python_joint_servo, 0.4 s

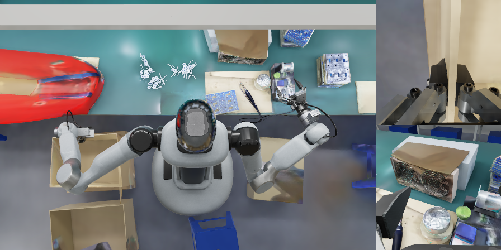R joints -92 72 104 117 24 -30 -81, 296 -449 224, 89 37 -26, 39 -92 0, 98. L joints 135 -31 -67 -86 24 -23 46, 71 645 -166, 2 -1 -100, -100 -6 -2, 5. Camera -121 24 1600, 15 0 -99, 0 -100 0
right.servo_j([-1.610, 1.261, 1.812, 2.049, 0.420, -0.522, -1.408])
right.gripper.move(0.098)
left.servo_j([2.356, -0.536, -1.177, -1.494, 0.415, -0.395, 0.807])
left.gripper.move(0.005)

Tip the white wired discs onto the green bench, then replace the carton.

left.servo_j([2.356, -0.533, -1.170, -1.495, 0.425, -0.392, 0.815])
left.gripper.move(0.000)
